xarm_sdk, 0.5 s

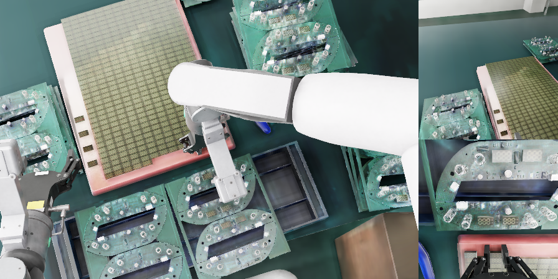R 460 -55 34, 0 0 -100, -5 100 0, 17. L 468 209 171, 81 -13 -58, -16 -99 0, 70. Camera 172 19 992, 30 -9 -95, -28 -96 0
right.set_servo_cartesian([460.1, -55.5, 33.8, -180.0, -0.1, -177.2])
right.set_gripper_position(200)
left.set_servo_cartesian([468.4, 209.1, 170.8, 179.6, -54.7, -9.0])
left.set_gripper_position(850)

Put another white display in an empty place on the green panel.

right.set_servo_cartesian([460.2, -55.5, 42.7, -180.0, -0.2, -177.2])
right.set_gripper_position(170)
